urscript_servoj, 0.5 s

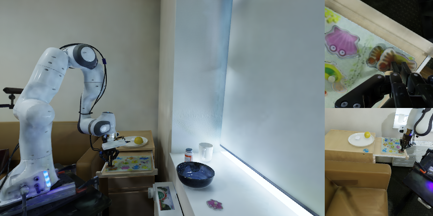R joints -1 23 1 -156 -10 180 -63, 375 23 6, 0 2 -100, -95 32 0, 11. Camera -204 -851 506, 79 60 -13, 61 -79 0
servoj([-0.0220, 0.4032, 0.0190, -2.7228, -0.1824, 3.1384, -1.0984])
rq_move(222)

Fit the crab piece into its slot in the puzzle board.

servoj([0.0225, 0.4523, -0.0147, -2.6709, -0.1788, 3.1588, -1.0795])
rq_move(254)
